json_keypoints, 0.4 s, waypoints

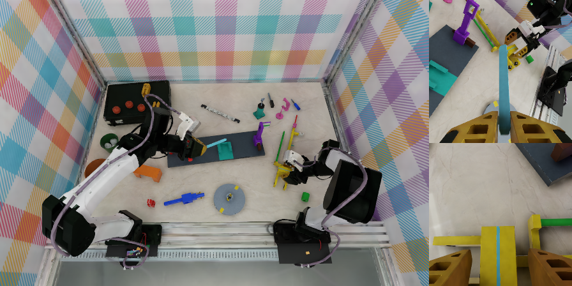R 231 -271 45, 24 66 -71, 94 -34 0, 45. L 234 44 242, 14 -85 -50, -76 -42 50, 8. Camera -163 1 960, 50 1 -87, -1 -100 -1
{"right": {"points": [202.2, -350.8, 130.2, 200.9, -260.2, 45.1, 261.8, -282.5, 45.1]}, "left": {"points": [216.6, 146.5, 302.4, 223.3, 38.3, 249.2, 244.4, 50.0, 235.4]}}

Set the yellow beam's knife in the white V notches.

{"right": {"points": [202.5, -350.8, 130.1, 222.3, -267.9, 45.0, 241.1, -274.8, 45.1]}, "left": {"points": [216.6, 146.6, 302.5, 226.3, 39.9, 247.4, 241.4, 48.3, 237.5]}}
